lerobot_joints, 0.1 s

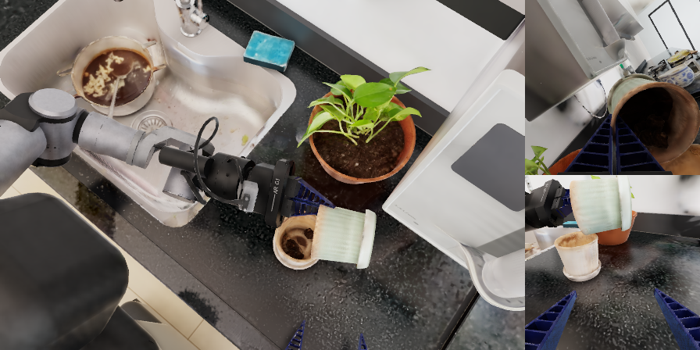R joints 68 -87 -2 -128 -57 -47 -98, 260 -317 86, 88 43 -19, 44 -90 1, 102. L joints -58 33 -70 -88 50 -26 116, 413 -184 182, 27 -93 26, -77 -37 -52, 6. Camera 174 -227 971, 26 21 -94, 62 -78 0
{"right_j1.pos": 67.9, "right_j2.pos": -87.2, "right_j3.pos": -2.4, "right_j4.pos": -128.1, "right_j5.pos": -56.8, "right_j6.pos": -46.6, "right_j7.pos": -97.7, "right_grip.pos": 99, "left_j1.pos": -58.3, "left_j2.pos": 33.0, "left_j3.pos": -69.7, "left_j4.pos": -88.2, "left_j5.pos": 50.3, "left_j6.pos": -26.0, "left_j7.pos": 115.6, "left_grip.pos": 6}

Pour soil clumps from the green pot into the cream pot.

{"right_j1.pos": 67.9, "right_j2.pos": -87.2, "right_j3.pos": -2.4, "right_j4.pos": -128.1, "right_j5.pos": -56.8, "right_j6.pos": -46.6, "right_j7.pos": -97.7, "right_grip.pos": 100, "left_j1.pos": -57.5, "left_j2.pos": 34.9, "left_j3.pos": -69.7, "left_j4.pos": -90.3, "left_j5.pos": 50.3, "left_j6.pos": -26.2, "left_j7.pos": 115.7, "left_grip.pos": 0}
